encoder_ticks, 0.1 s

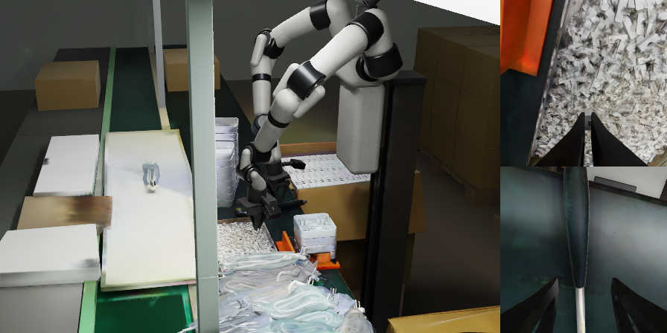R joints -63 29 -113 -91 -52 -22 -38, 212 -110 58, -16 -4 -99, -21 98 0, 44. L joints -67 18 -114 -75 -115 -34 6, 333 116 70, 0 -2 -100, 95 32 -1, 5. Camera 679 1745 944, -18 -91 -38, -98 20 0
1335,2377,757,1008,1461,1802,1615,44,1290,2254,755,1193,738,1658,2115,5

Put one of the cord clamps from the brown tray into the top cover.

1335,2377,757,1008,1461,1802,1615,45,1285,2254,753,1191,747,1645,2106,2
